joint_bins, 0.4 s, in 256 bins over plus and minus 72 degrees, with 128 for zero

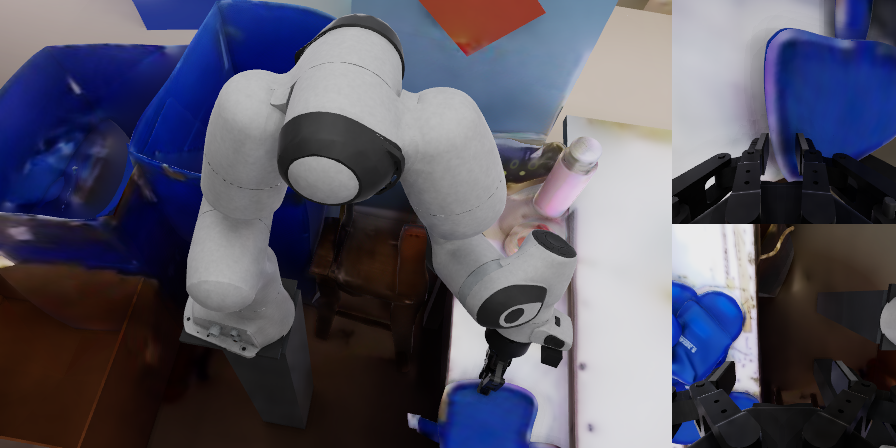R joints 0 -41 0 -154 1 112 45, 325 -245 297, -2 1 -100, -100 -1 2, 85. L joints 6 16 -8 -141 -39 147 -2, 451 184 43, -7 -38 -92, -16 -91 38, 25. Camera 226 -124 1009, -9 52 -85, 98 18 0

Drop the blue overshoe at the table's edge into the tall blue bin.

128 128 128 128 128 128 128 255 127 128 129 128 129 128 127 0
